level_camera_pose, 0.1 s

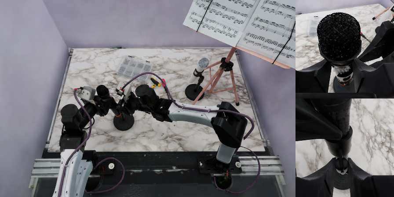R -129 781 409, -89 34 30, 31 0 95, 24. L -177 727 418, 49 7 87, 86 -17 -48, 37. Camera 963, 0 87 50, 100 0 0
R468695352411534530531500595024 L456682355549507587586483452037

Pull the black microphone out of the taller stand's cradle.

R468697352411535529531500595000 L455677354550507586586483452000
